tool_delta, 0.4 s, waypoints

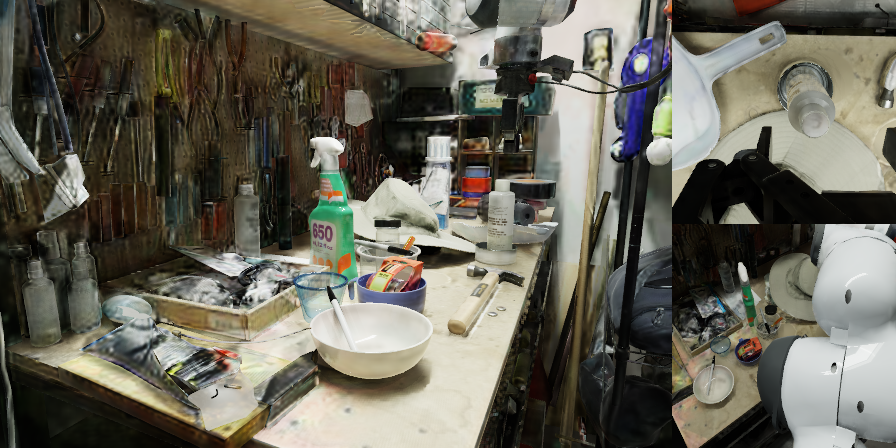R 356 36 948, 0 100 0, -45 -1 -89, 80. Camera 266, 0 19 98, 100 2 0

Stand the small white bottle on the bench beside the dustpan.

R485500576500500500499
